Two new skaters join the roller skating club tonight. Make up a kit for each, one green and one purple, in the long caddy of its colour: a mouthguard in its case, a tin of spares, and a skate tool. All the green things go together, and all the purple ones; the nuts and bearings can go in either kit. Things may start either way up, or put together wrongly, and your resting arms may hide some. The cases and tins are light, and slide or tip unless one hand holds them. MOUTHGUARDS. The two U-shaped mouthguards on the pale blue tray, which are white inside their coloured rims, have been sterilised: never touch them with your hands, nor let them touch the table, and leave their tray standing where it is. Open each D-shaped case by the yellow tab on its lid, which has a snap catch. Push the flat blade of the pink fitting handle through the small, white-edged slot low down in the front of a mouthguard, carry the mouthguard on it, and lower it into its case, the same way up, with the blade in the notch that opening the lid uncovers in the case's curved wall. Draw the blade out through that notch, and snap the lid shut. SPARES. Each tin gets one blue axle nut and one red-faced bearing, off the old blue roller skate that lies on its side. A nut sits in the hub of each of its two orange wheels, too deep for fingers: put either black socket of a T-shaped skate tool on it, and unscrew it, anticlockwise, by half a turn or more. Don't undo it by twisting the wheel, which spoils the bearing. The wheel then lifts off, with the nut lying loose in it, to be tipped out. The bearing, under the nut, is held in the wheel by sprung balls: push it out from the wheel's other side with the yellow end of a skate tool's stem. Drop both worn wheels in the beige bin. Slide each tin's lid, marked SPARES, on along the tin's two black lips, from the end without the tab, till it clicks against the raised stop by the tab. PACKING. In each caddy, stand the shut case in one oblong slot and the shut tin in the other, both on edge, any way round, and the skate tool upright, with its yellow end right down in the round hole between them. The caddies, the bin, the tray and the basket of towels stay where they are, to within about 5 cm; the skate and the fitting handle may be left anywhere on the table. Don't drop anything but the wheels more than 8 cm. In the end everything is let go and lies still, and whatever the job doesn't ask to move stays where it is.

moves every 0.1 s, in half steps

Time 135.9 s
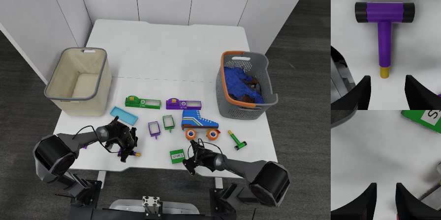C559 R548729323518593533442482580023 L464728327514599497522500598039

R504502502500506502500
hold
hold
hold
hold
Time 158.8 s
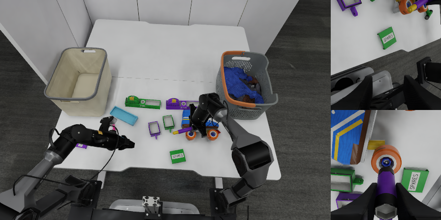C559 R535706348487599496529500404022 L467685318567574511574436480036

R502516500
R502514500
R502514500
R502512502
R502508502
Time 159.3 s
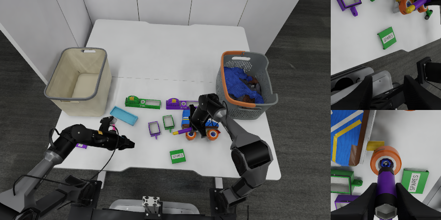C559 R535707348487599496529499404022 L467685318567574511574436480036

R502504500
hold
hold
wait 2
R500502502500512502490
R498506502500524502490
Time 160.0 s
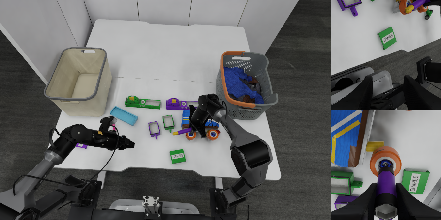C559 R535708348487599496526499403022 L467685318567574511574436480036

R498512502500538502490
R498512502500548502490
R498512502502536502490
R498508502502522502490
R498506502502508502490
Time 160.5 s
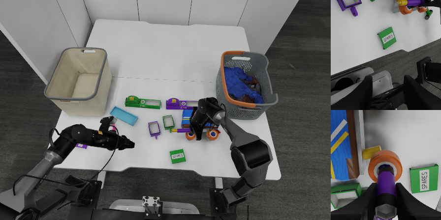C559 R535712348487599498503498400022 L467685318567574511574436480036

R498506502
R498510500
R498512500
R498514500
R498516500
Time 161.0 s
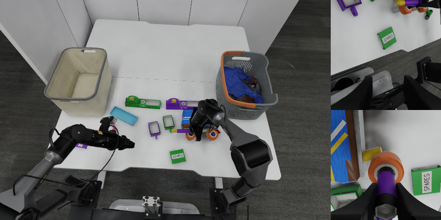C559 R535714348487599499502500400022 L467685318567574511574436480036

R498516500
R498516500
R498510500
R498506498
hold
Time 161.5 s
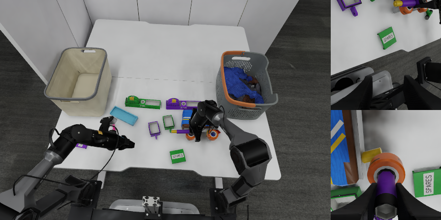C559 R535716348487599499501499400022 L467685318567574511574436480036

hold
hold
R500500498500478500490
R500500498500458500490
R498498498500424498490
R498496500500400498490
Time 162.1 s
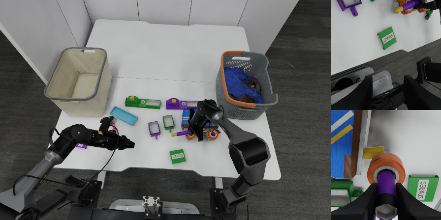C559 R534716348487599496528500404022 L467685318567574511574436480036

R500494500500386498490
R500494500502380498490
R500494500502380498490
R502494502502378498490
R500492502502378498490
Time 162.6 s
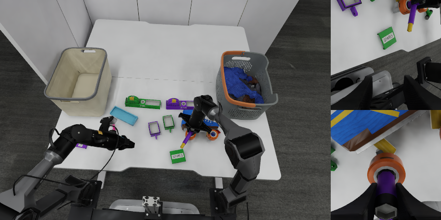C559 R534716348493599487589500454022 L467685318567574511574436480036

R500492502502378498490
R500492502504378498490
R500492504504378498490
R500492504504378498490
R498492504504378498490
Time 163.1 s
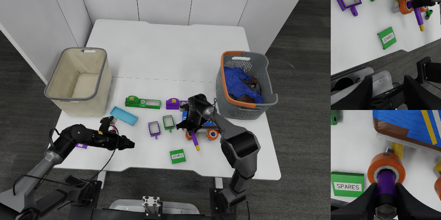C559 R535716347505599487593500536022 L467685318567574511574436480036

R498492506504378498490
R498492506504378498490
R496492506504378498490
R496494504504378498490
R498494504504378498490
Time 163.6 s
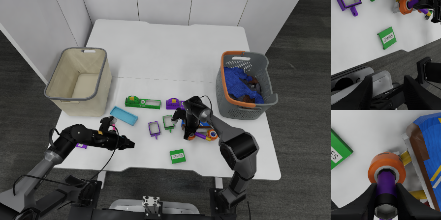C559 R535716348513599494535501593022 L467685318567574511574436480036

R496492504504378498490
R496492502504394498490
R496494502504412500490
R498492502502460500490
R498490502502500500490
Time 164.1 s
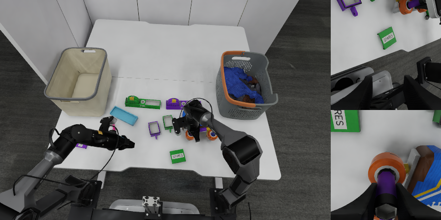C559 R535716348514599502479501598022 L467685318567574511574436480036

R498486502502514502490
R496482502502510502490
R498478502
R498476502
R498470500
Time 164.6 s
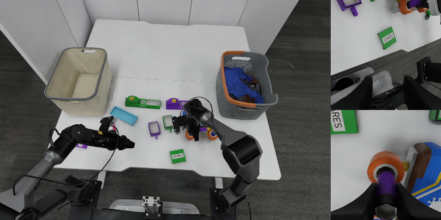C559 R535714348514599502484501599022 L467685318567574511574436480036

R498464500
R496464500
R496466498
R496474498
R496480498
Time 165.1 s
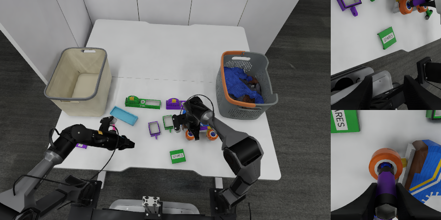C559 R535711348514599501485501599022 L467685318567574511574436480036

R496484500
R496484500
R496486500
R498488500
R498492500
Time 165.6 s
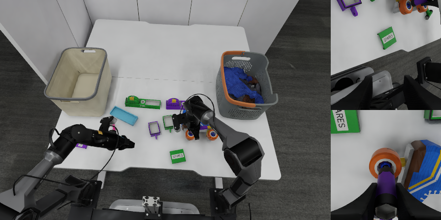C559 R535709348514599502485500599022 L467685318567574511574436480036

hold
hold
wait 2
R499496508513510509490
R497492516526522520490
R494486531543540537490
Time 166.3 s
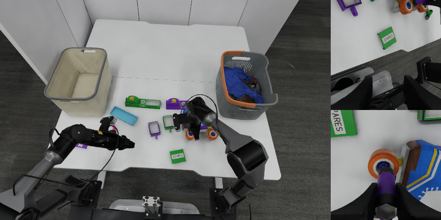C559 R534707349508599509490492599022 L467685318567574511574436480036

R491480543556554552490
R490470551561560562490
R488464553561562568490
R488458555556562574490
R488456557552560580490
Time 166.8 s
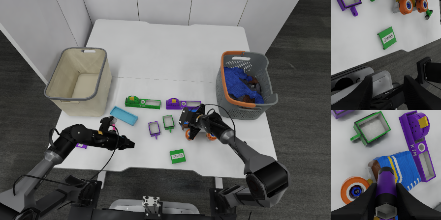C559 R532702357480585549540461583022 L467685318567574511574436480036

R490458557547558585490
R490460557543556587490
R492470557535554590490
R496480558531550592490
R496494548522538581490
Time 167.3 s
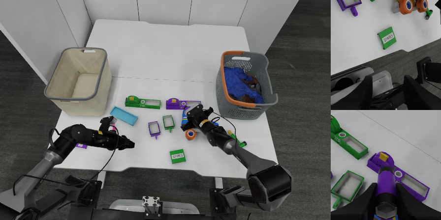C559 R529697367464551578585483550022 L467685318567574511574436480036

R495506538515526565490
R498504524509514539490
R501500514505508520490
R502500506505502508490
R504502504
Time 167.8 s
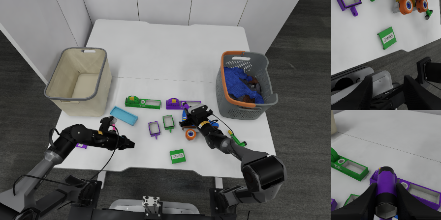C559 R528697371462540583591500542022 L467685318567574511574436480036

R502504504
R504504504
R502504502
hold
hold
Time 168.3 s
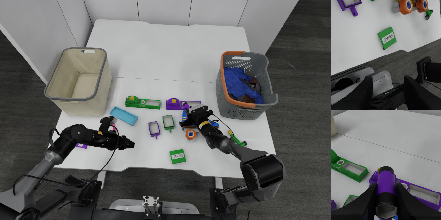C559 R529698371462539584591500541022 L467685318567574511574436480036

hold
hold
hold
R501502516502500502490
R500504532506500504490
R500506556515500507490
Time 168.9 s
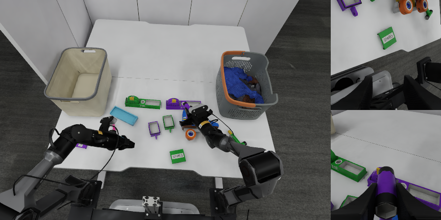C559 R529700374462538584591500541022 L467685318567574511574436480036

R500500576521500508490
R501498586525500510490
R501496588525500510490
R499496588525500510490
R499496588525500510490
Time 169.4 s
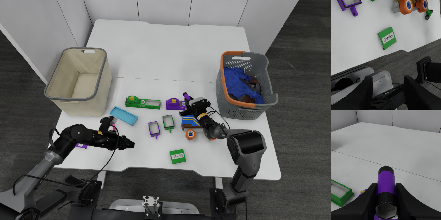C559 R529703391460523589591501541022 L467685318567574511574436480036

R500502574521500508490
R500506558517500507490
R501508536512500505490
R500508520508500503490
R499510510
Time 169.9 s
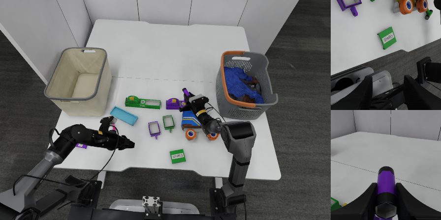C559 R530707400459515590591501541022 L467685318567574511574436480036

R498510506
R498506506
R500504506
R501502508
R501506508
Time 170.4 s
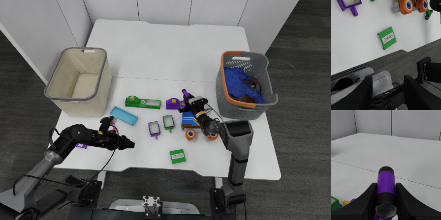C559 R529709400459513590591502541022 L467685318567574511574436480036

R502510506
R502512506
R502516504
R502518504
R500522504
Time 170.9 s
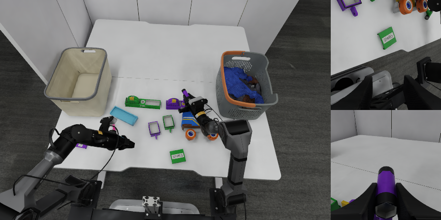C559 R529710400458511590591502542022 L467685318567574511574436480036

R500528504
R500530504498500494490
R500534504496500494490
R500528502494500494490
R500514502
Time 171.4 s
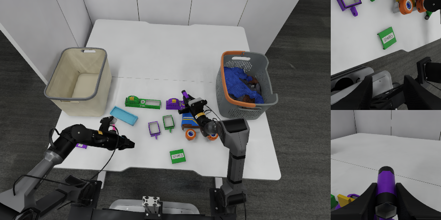C559 R529714401459512590591502541022 L467685318567574511574436480036

R500506502
R500506502
R500506502
R500506502
R500506500
R500504500
hold
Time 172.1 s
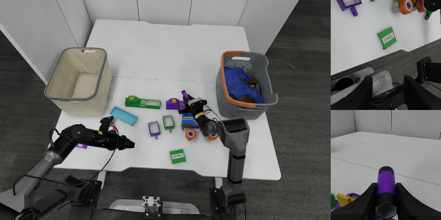C559 R529714401459513590591501542022 L467685318567574511574436480036

hold
hold
R500500500500502500520
R500500500500500502520
R500498500500500502512
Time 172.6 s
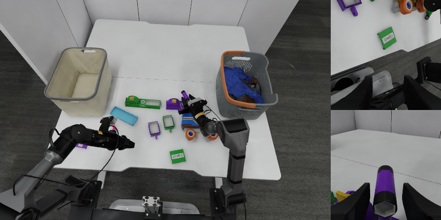C559 R529715401459514590591500541040 L467685318567574511574436480036

hold
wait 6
R501486492494500496500
R503476484483500493500
R508464467469500486500
R509460455456500479500
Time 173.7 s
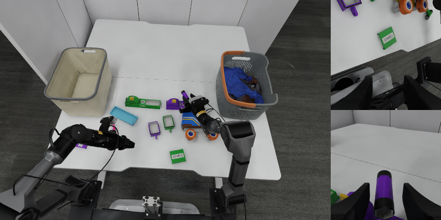C559 R531710399461524589591501540040 L467685318567574511574436480036

R508484423446502474500
R506510397439504468500
R507530377435504469500
R508536371433504469500
R512532371434504471538
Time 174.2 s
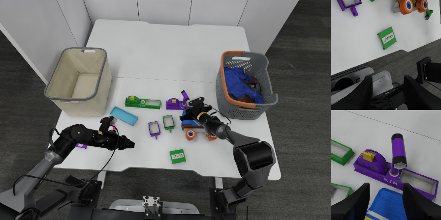C559 R532709378471564572592498539048 L467685318567574511574436480036

R512530369432504471538
R512528365428500471523
R510524367426498474500
R509516385436496477500
R507510401444496480500
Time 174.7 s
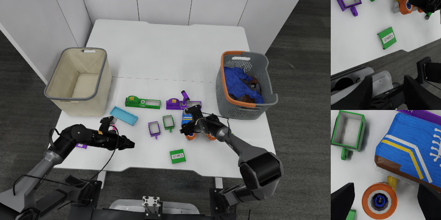C559 R535714353486593534593500538078 L467685318567574511574436480036

R503504440465496489500
R502500468483498493500
R499498488494498496500
R498498494
R500498494
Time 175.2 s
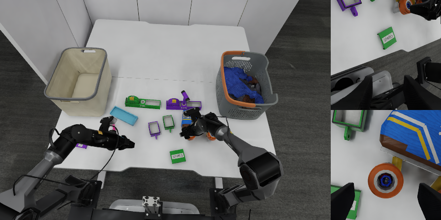C559 R535715347490596524592500539078 L467685318567574511574436480036

R500498496
R500498496
hold
hold
hold
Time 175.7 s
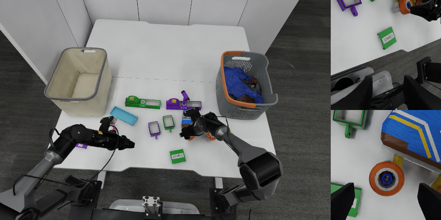C559 R535714347490597523592500539078 L467685318567574511574436480036

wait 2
R500516504
R500530506
R499552510
R499568510
R501564508
R500552506
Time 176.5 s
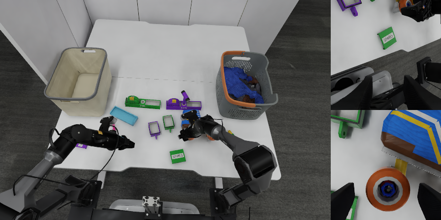C559 R534723348490597523591500541078 L467685318567574511574436480036

R502536504
R504528504
R504520502
R506514502
R506510500500504500464
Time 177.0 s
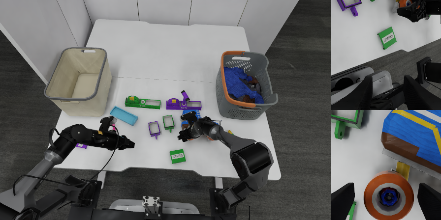C559 R534726349490597524591500541071 L467685318567574511574436480036

R506510500500504500464
R506510498500502500479
R504510498498502502489
R504510496498502502489
R504510496498502500489
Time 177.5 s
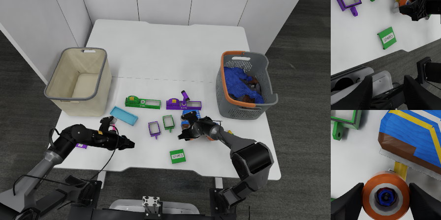C559 R534726349490597524592500540054 L467685318567574511574436480036

R504510498
R504510498
R502510496
R502510496
R502510496
R502510496
R504510496
R504508498
R504500496 L513498515484490495540
R502492496 L526496530467478488540
R504478496 L551482558442462476528
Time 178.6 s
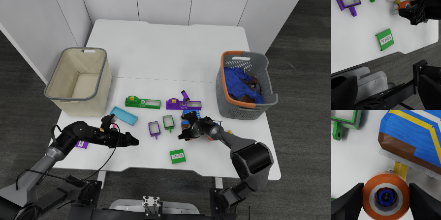C559 R534726349490597524592500540054 L469684321568572509573432490073

R504464496 L568474577423450466508
R500452498 L581460590413444458500
R498448498 L587452594408444455500
R498456498 L589452594406448455500
R498464498 L591456593402452455500
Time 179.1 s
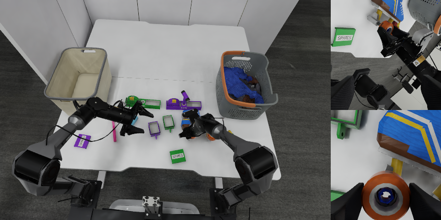C559 R535720348492597522592499539054 L485679343584554501544432559078

R485458511501508514490 L589478592399456458500
R472448524502518526490 L587494588397460462500
R449424542499532546490 L582526582397468466500
R436404557497544560490 L578546576397472470500
R425390564493546571490 L558544552422482478500
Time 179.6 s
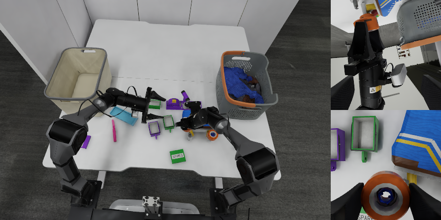C559 R527709355472593525595523520054 L501685362594533497509483598078

R421386566490544575490 L538530529447488484500
R430406553487534567490 L523508506473496490500
R441422543488526557490 L514496495487500493500
R464450525493514535490 L509492491494504494500
R481472511497504516490 L507492489496504494500
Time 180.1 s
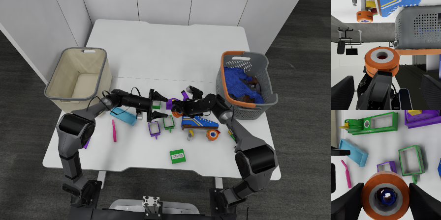C559 R515694365446579528582557497054 L504689366596529497503499600078

R492484505498500506490 L507492489496504496500
R498488502 L507492489496504496500
R498488502 L507492489496504496500
R498488504 L507492489498504496500
R498490504 L505492492
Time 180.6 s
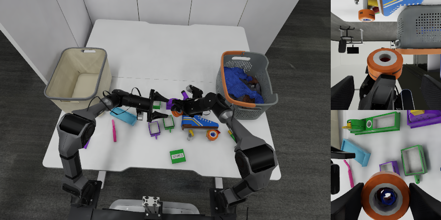C559 R515693365445579527581558497054 L505689365596529496504500600078

R498494502 L504494496
L502496498
hold
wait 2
L524508500498498498500
L546514501
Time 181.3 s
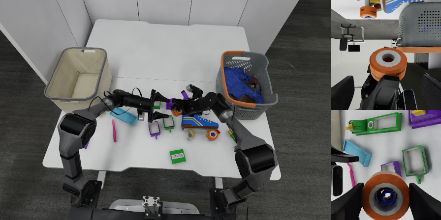C559 R514693365444578527581559497054 L507689364596527495505501600078

L558520502
L559522506
L545518509
L535514507
L519510509
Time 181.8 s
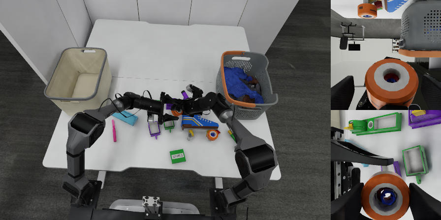C559 R514693365444578527581559497054 L518692363596526494506502600078

L509506507
L503506508500496502465
L499506508500496502465
L499504508500496502479
L498504504500498502490
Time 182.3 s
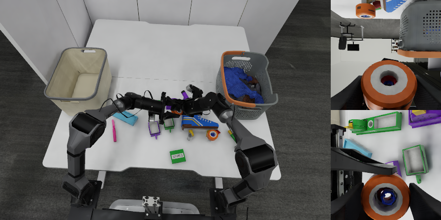C559 R514693365444578527581559497054 L518692364596526495505502600054

L498504504500498502490
L498504504500498500490
L498504504
L498504504
L498504504
L500504502
L500504502
L498502502
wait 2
R500498500500500502519
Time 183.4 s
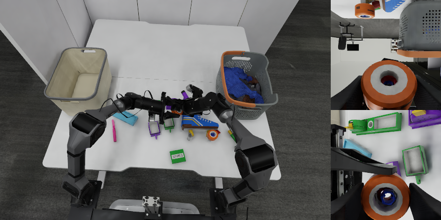C559 R514693365444578527581559497056 L519692364596526495504501600054

R500498500500502502519
R500500500500500500512
L500494494
L502490494
L502490494
L502492494
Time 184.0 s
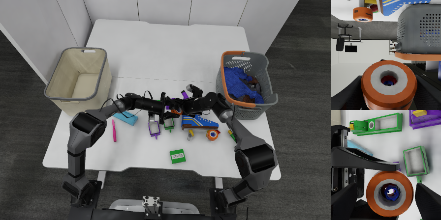C559 R514692365444578528581559497071 L518694365596527497503502600054

L500492496
L500494496
L500494498
L500496500
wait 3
R512484493
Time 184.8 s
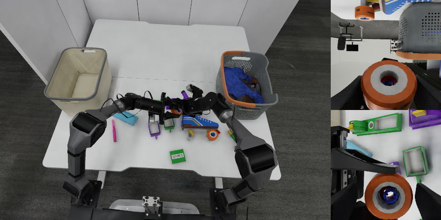C559 R514692365444578527581559497071 L518693364596527496504502600054

R523468486
R546448476498506502500
R562438469496510502500
R590482467477540510500 L482516499504498506490
R610530468461566517500 L464534501507496512490
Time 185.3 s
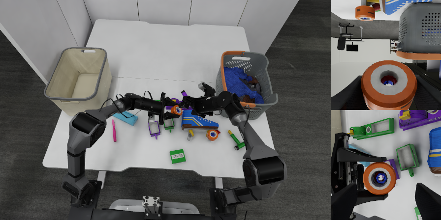C559 R527685362446578531578560484071 L517693364596527496504502600054

R624570467448588522500 L434568499512494523490
R624582469446596526500 L412594501517492533490
R616574475454596528469 L400610500519492539490
R611566480460594527469 L396614498521494541490
R607562480462594527483 L397610496521498539490
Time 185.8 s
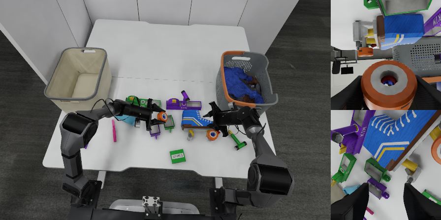C559 R553700355456582535537552423042 L499710363589545504499493600054

R607564480462594529500 L397608494519502539490
R607564478462596529500 L413590495517504533490
R607566478464596531500 L429574495512504527490
R610572476462600533500 L458548495507504519490
R612576473463602535500 L479532494505504512490
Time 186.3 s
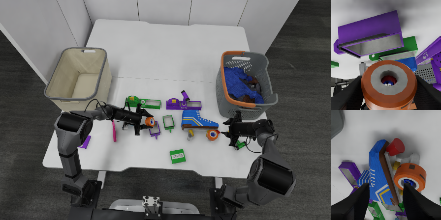C559 R577712351467585541469531410041 L485723363581559508501485599054

R616578473465604537500 L491522493503504508490
R620580473465606539500 L493518492500502506490
R602570474473592534500 L494518494
R583558478478578528500 L494518494
R547534488487548517500 L496514494
